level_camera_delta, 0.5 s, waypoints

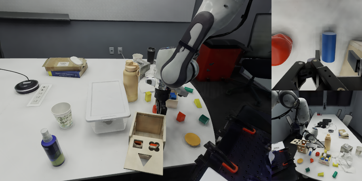R 145 552 543, 1 98 -21, 2 -21 -98, 55. Camera 611, 2 58 81, 100 -4 0

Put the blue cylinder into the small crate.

R498540498500500500499
